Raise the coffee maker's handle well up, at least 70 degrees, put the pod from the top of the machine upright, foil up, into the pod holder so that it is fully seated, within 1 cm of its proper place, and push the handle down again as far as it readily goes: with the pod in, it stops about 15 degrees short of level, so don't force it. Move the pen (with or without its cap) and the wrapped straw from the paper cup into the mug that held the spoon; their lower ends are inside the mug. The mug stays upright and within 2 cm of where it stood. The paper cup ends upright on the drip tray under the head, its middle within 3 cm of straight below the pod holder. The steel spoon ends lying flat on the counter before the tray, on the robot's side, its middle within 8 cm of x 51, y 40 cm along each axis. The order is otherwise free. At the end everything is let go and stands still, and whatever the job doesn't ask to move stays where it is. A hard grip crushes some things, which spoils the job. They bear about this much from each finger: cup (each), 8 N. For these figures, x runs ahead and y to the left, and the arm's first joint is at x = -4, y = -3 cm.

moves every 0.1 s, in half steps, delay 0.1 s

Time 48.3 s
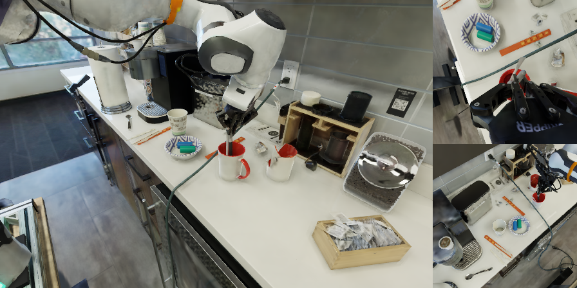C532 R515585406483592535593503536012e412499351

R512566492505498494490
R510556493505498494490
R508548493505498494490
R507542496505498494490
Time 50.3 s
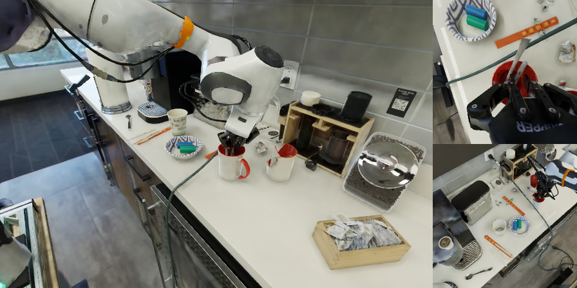C532 R517600404485592537593500537023e415502352

hold
hold
hold
hold
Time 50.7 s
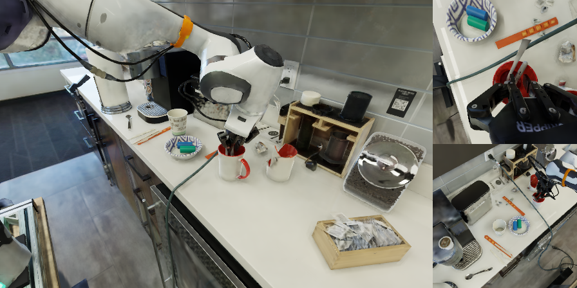C532 R517599404485592537593500537023e415502352

hold
R502484493
R506468486
R508448479
R508436472
R510418463
R512406457
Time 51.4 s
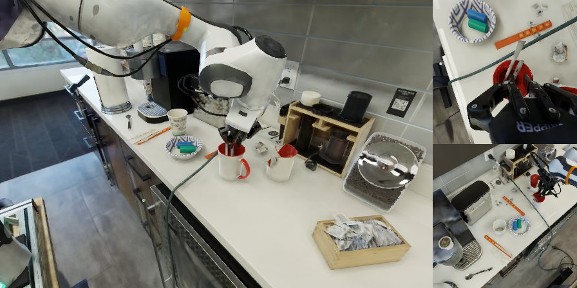C532 R518593402487591539593498536023e413500350

R501388456487492498540
R489374459478488490540
R453406496466478479540
R422442531457470471540
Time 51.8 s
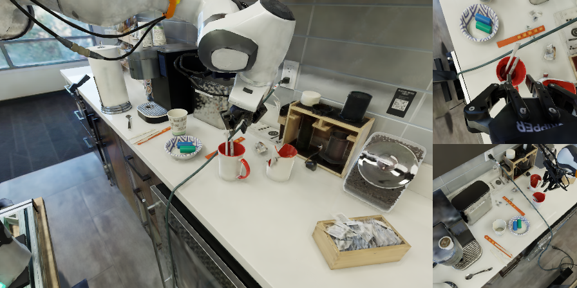C532 R519577397489593536591495541039e409496347

R395480558449464466540
R386506571450462461536
R384516570451462459527
R388516563455460456519
